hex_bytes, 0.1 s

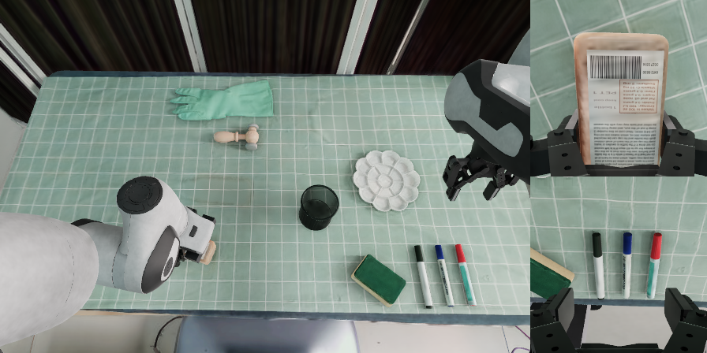R 399 655 253, 0 93 -37, 100 0 2, 64. L -199 824 191, 0 100 -1, -33 -1 -94, 47. Camera 873, -1 91 41, 100 2 0

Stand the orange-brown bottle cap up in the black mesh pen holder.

8017ED7C28008008003868007FB7B4800800800E93
